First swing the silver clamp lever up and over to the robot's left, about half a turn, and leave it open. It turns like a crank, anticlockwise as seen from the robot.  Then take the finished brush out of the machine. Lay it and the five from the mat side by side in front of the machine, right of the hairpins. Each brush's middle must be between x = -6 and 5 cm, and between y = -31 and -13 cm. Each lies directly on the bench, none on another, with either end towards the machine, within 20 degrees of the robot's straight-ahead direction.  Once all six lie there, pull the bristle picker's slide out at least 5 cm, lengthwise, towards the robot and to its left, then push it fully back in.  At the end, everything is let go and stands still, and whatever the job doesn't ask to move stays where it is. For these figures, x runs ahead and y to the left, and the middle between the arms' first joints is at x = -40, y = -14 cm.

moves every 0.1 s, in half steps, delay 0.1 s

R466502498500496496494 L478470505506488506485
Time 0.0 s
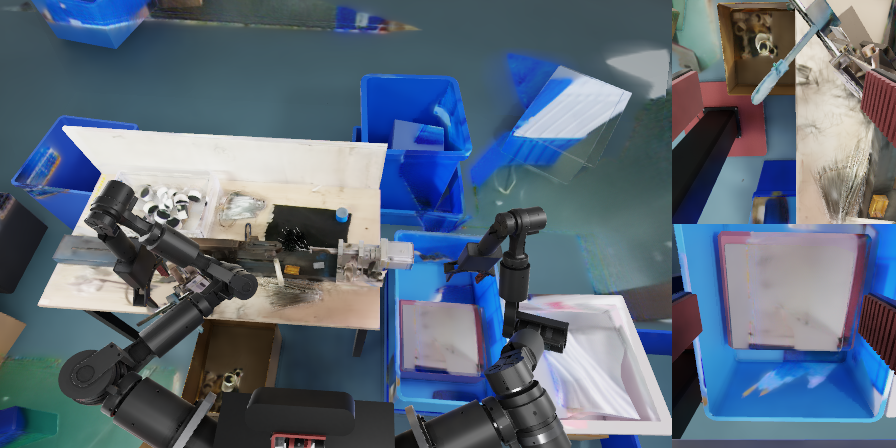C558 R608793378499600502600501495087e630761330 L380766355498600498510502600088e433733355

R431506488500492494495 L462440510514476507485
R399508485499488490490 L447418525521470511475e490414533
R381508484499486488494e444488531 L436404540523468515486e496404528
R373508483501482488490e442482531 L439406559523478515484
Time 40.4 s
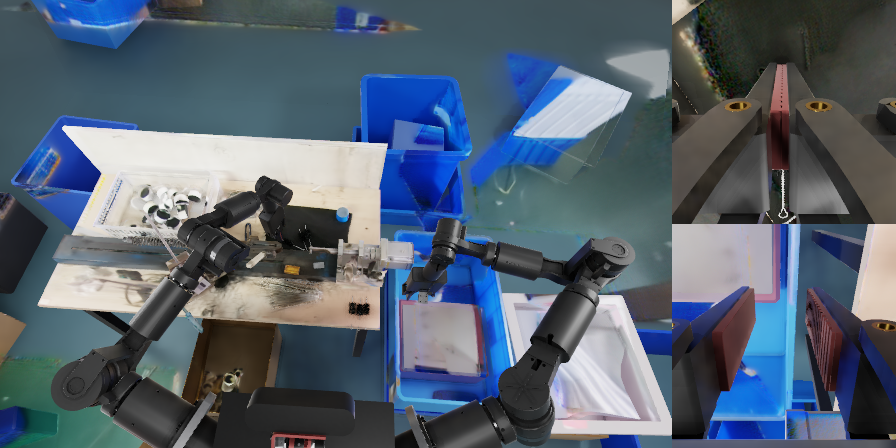C558 R570800367502599511400501505032e647697342 L452828436503600506546494589001e423700364

L500462502
L500450502
L500444502
L502446502
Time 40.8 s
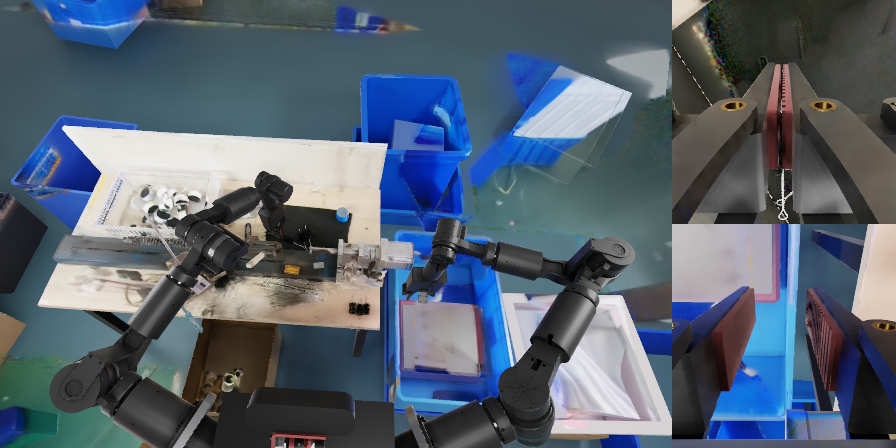C558 R570800367502599511400501505032e647697342 L453821436503600506546494588002e423695364

L502448502
L500470502
L500490502
hold
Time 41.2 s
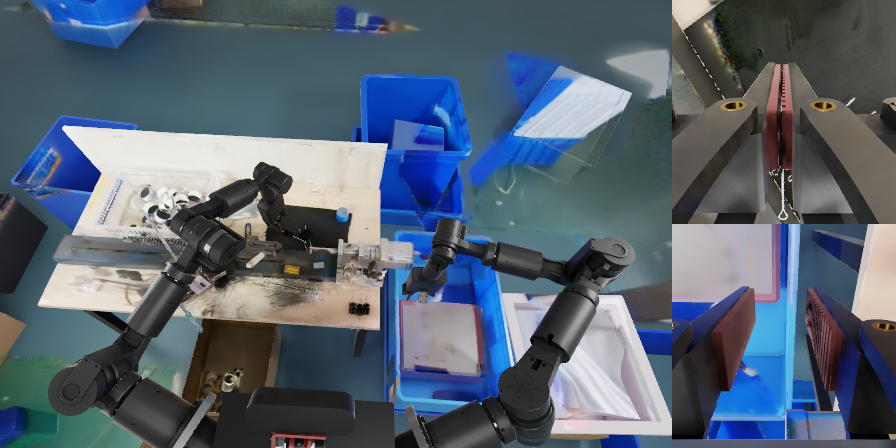C558 R570800367502599511400501505032e647697342 L453813437503600506546493588002e423687362

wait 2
L512464497502502500500
L524430497502506498500
L540398496502512496500
L548380491502514496500
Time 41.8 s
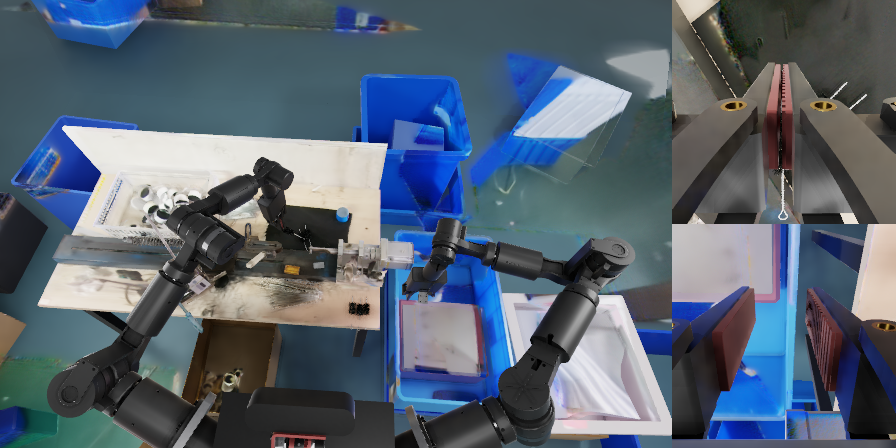C558 R570800367502599511400501505032e647697342 L457801435504600506550493586002e424680360

L556386465504524494500
L563398445508536492500
L566426416507546488500
L564456394507554486500
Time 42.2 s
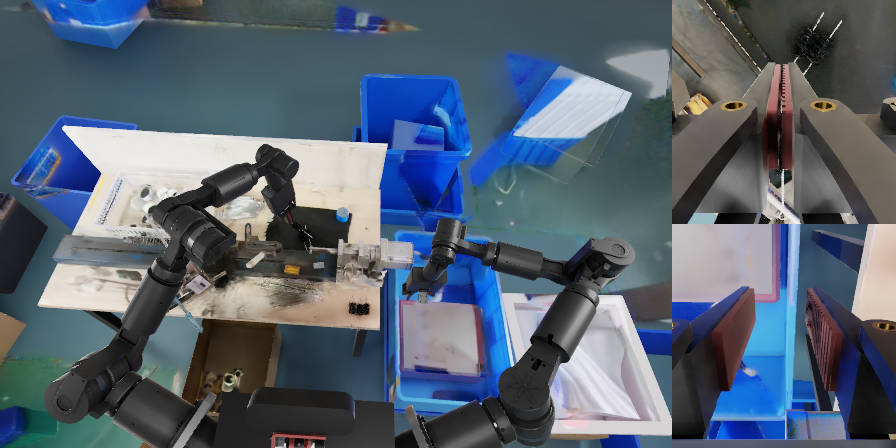C558 R570800367502599511400501505032e647697342 L468783427510599508567488573002e424664353

L560476383507558486500
L555494377507558488500
L558498381507556486500
L558506381507558486500
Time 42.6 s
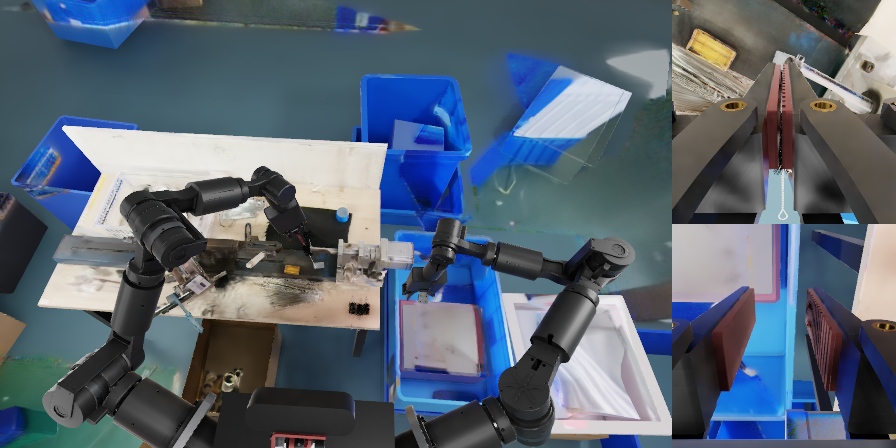C558 R570800367502599511400501505032e647697342 L480779402523597505590477537002e418648344

L564530390507552488500
L569552402505544490500
L570580428502530492500
L567602450500518496500
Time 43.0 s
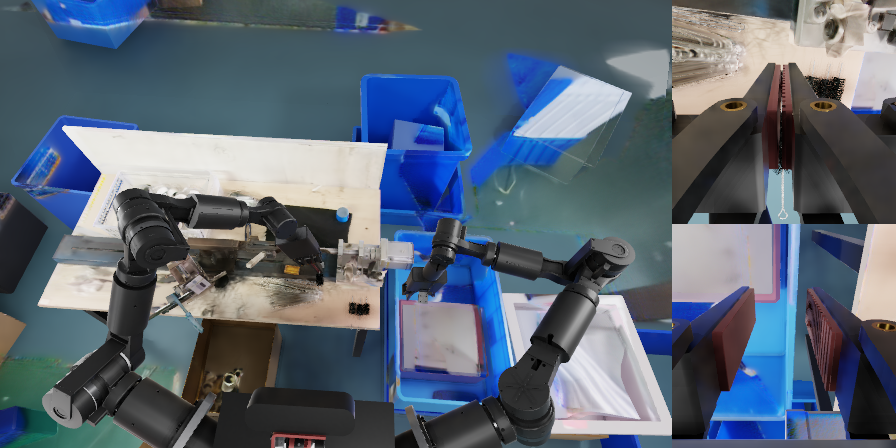C558 R570800367502599511400501505032e647697342 L495786382533594500594467502002e418647344

L563616471500508500500e581578518
L559620483
L549618489
L544610494
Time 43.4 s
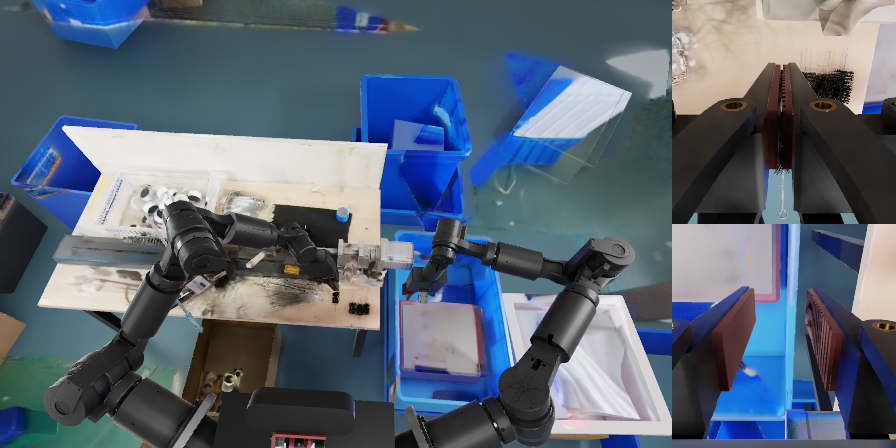C558 R570800367502599511400501505032e647697342 L508809377534594499594466497002e432663348

L528592496
L516576499
L504542500
L502510500
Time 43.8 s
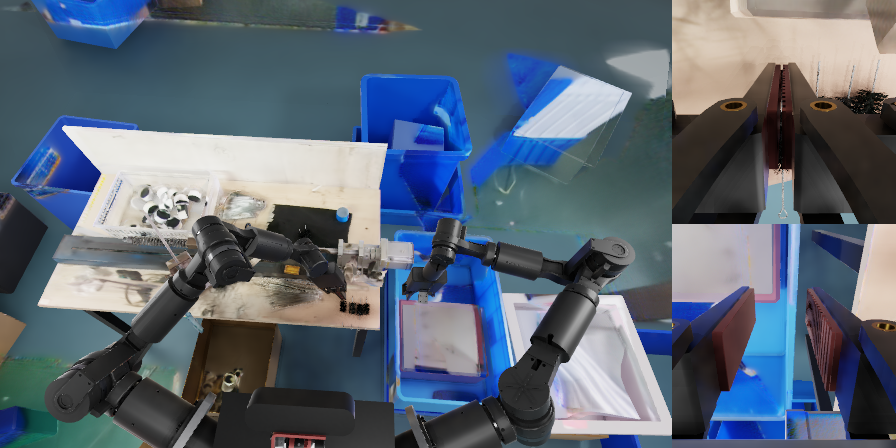C558 R570800367502599511400501505032e647697342 L513827376534594498594466497002e440677350

hold
hold
hold
L500500500500500498510
L500500500500500500510
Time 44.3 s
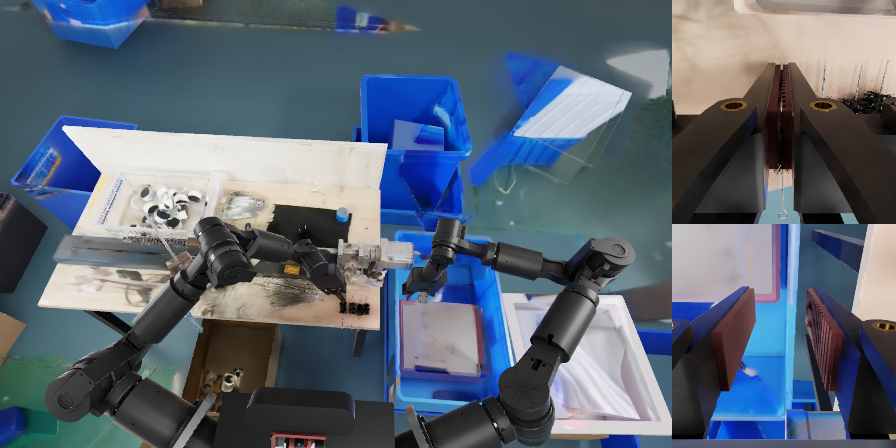C558 R570800367502599511400501505032e647697342 L513827376534594498594466497003e440678350

L500500500500500500508
hold
hold
hold
